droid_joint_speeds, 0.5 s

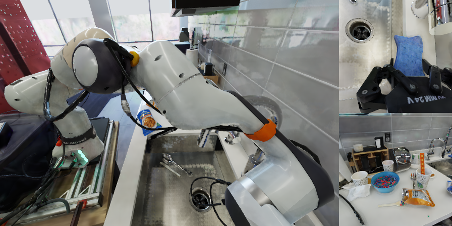R joints -28 62 -22 -74 61 117 21, 594 -411 167, 35 41 -84, 94 -22 28, 71. Camera 301 -528 715, 15 82 -55, 98 -21 -4

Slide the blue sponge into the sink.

[0.04, -0.35, -0.04, -0.81, 0.15, 0.28, -0.29, 0.36]
